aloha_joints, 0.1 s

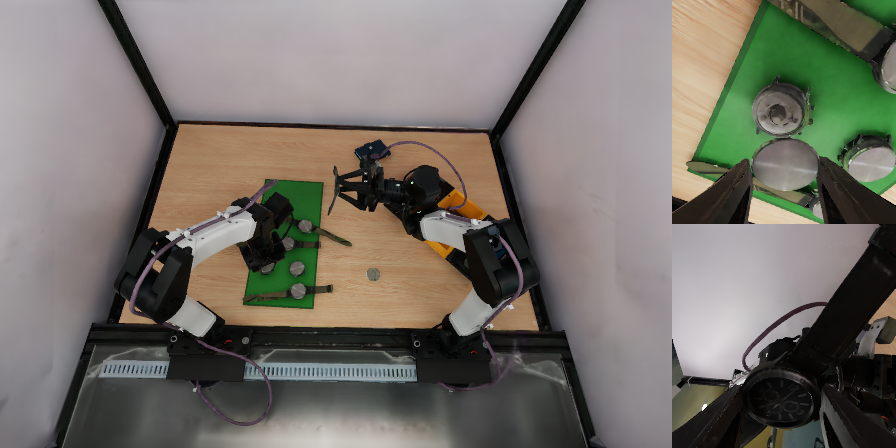R joints 23 95 46 62 -65 101, 297 -10 281, 2 99 10, 4 10 -99, 44. L joints -32 86 52 -57 1 -62, 194 177 61, -2 1 -100, 48 -87 -1, 38. Camera -203 19 972, 50 -2 -87, 1 -100 3
[-0.563, 1.493, 0.901, -0.999, 0.016, -1.080, 0.41, 0.404, 1.653, 0.803, 1.087, -1.126, 1.758, 0.47]

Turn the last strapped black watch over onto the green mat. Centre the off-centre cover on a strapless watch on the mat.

[-0.563, 1.493, 0.901, -0.999, 0.016, -1.080, 0.36, 0.400, 1.643, 0.829, 1.132, -1.129, 1.780, 0.36]
